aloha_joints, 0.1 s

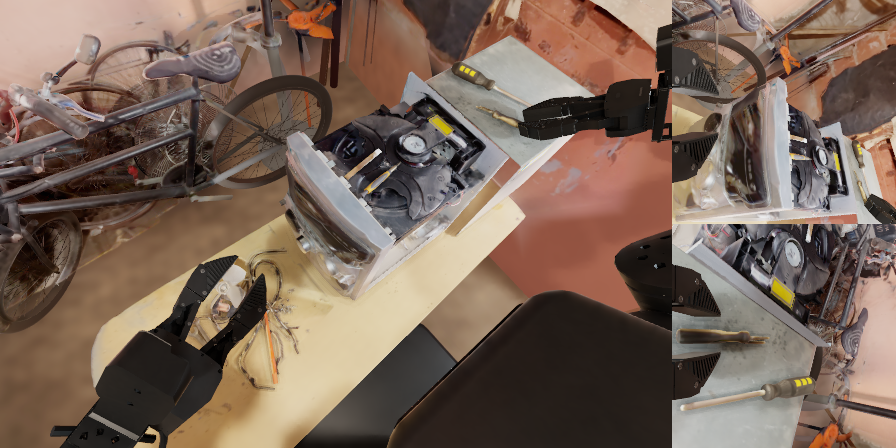R joints -31 -141 89 -121 -92 -28 38, 291 -521 313, 72 34 -61, 38 -92 -7, 35. L joints -51 93 -29 -155 79 36 -10, 336 77 408, 49 -70 -52, -86 -32 -39, 36. Camera 172 54 816, 33 -26 -91, -62 -78 0
[-0.894, 1.626, -0.513, -2.706, 1.373, 0.633, -0.178, 0.33, -0.537, -2.458, 1.548, -2.119, -1.604, -0.492, 0.665, 0.32]

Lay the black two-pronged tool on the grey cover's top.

[-0.894, 1.626, -0.513, -2.706, 1.373, 0.633, -0.178, 0.33, -0.549, -2.539, 1.514, -2.144, -1.665, -0.472, 0.725, 0.32]
